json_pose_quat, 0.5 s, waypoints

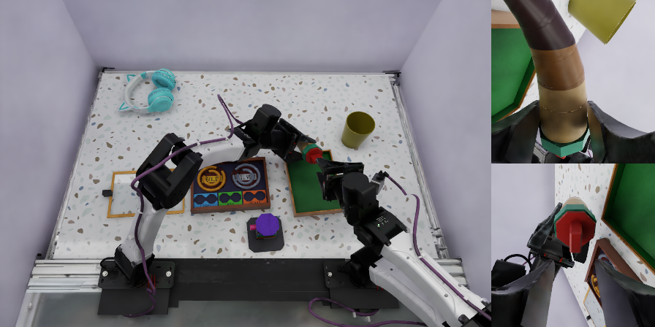R 255 -196 160, 90 7 -42, -42 -12 -90, 48. L 347 -172 115, 27 -81 -53, 51 -34 79, 49. Camera -170 24 964, 48 -1 -88, 0 -100 1
{"right": {"position": [0.255, -0.196, 0.160], "rotation": [0.376, -0.643, 0.547, -0.383], "gripper": 0.048}, "left": {"position": [0.347, -0.172, 0.115], "rotation": [0.486, 0.820, 0.303, -0.013], "gripper": 0.049}}

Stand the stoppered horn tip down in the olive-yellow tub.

{"right": {"position": [0.261, -0.201, 0.158], "rotation": [0.377, -0.631, 0.553, -0.394]}, "left": {"position": [0.345, -0.171, 0.113], "rotation": [0.484, 0.822, 0.301, -0.015], "gripper": 0.007}}
